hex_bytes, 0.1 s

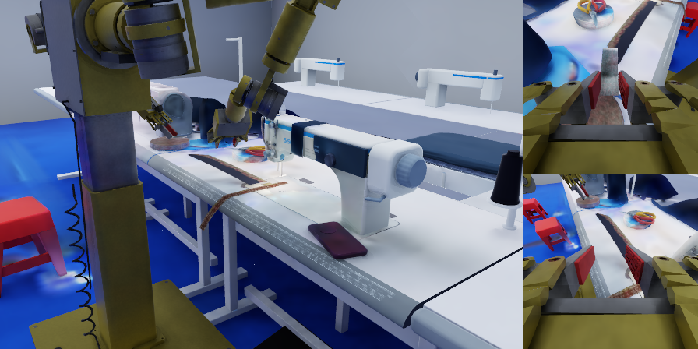R -106 326 1272, -18 56 81, 98 0 22, 45. L -358 406 1728, 67 66 -32, -44 0 -90, 25. Camera 476, 0 32 95, 100 0 0

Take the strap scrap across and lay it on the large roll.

800800800800800800733800800800800800800BC3
